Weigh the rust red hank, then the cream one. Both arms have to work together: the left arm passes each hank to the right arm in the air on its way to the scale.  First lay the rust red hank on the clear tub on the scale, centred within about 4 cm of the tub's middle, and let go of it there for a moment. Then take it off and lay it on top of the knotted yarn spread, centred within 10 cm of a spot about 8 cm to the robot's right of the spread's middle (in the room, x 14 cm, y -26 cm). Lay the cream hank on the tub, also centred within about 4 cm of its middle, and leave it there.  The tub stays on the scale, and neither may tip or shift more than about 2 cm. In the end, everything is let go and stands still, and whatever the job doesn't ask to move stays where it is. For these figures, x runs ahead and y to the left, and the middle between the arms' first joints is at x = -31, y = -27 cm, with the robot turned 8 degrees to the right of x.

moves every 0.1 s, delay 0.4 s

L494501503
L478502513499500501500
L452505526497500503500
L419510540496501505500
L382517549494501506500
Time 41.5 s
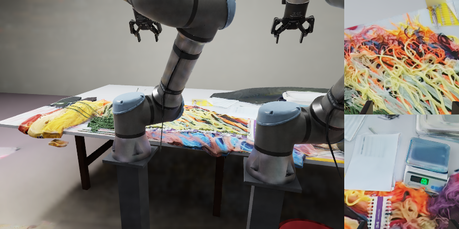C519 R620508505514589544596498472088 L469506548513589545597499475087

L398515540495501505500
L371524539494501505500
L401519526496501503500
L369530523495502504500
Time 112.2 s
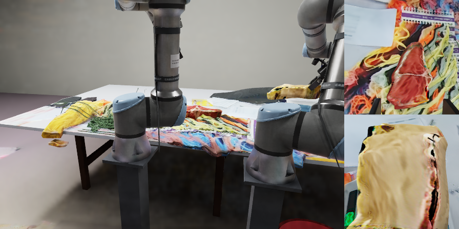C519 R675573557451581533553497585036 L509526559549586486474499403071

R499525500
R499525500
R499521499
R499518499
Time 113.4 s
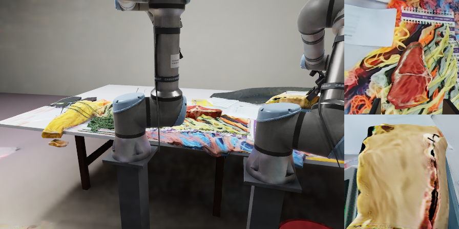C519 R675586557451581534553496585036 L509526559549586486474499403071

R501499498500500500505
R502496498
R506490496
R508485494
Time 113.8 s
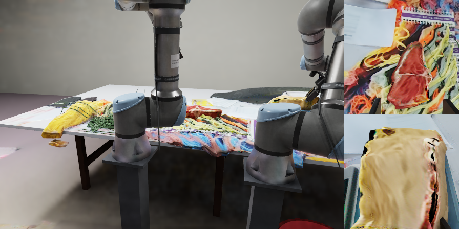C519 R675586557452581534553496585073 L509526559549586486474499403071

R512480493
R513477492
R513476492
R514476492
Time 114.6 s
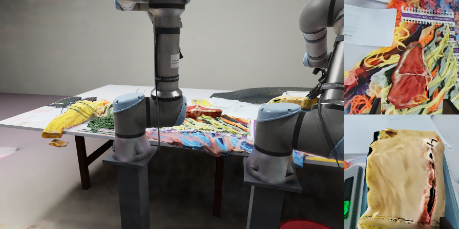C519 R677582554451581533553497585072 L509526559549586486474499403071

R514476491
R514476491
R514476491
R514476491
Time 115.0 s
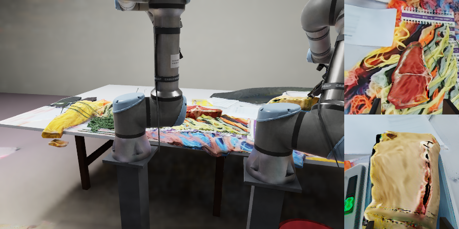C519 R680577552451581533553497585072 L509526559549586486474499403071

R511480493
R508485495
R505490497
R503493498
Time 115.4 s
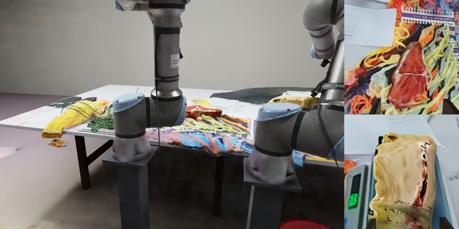C519 R683572550451581533553497585072 L509526559549586486474499403071

R503495499
R502496499
R502497500
hold
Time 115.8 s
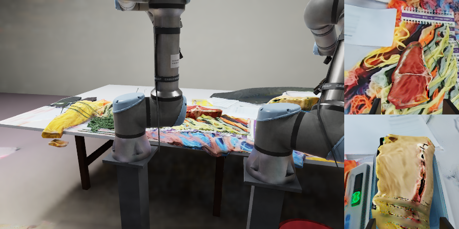C519 R685569549451581533553497585072 L509526559549586486474499403071

hold
hold
hold
hold
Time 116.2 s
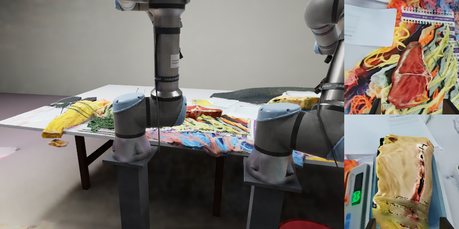C519 R685568549452581534553496585072 L509526559549586486474499403071

hold
hold
hold
hold
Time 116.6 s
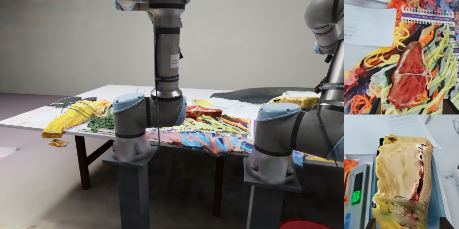C519 R686568549452581534553496585072 L509526559549586486474499403071

hold
hold
hold
hold
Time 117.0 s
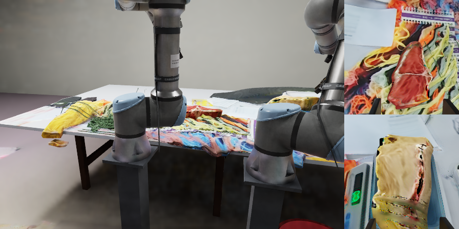C519 R686568549452581534553496585072 L509526559549586486474499403071

hold
hold
hold
hold
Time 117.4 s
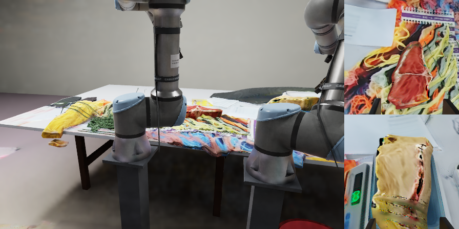C519 R686568549452581534553496585072 L509526559549586486474499403071

done
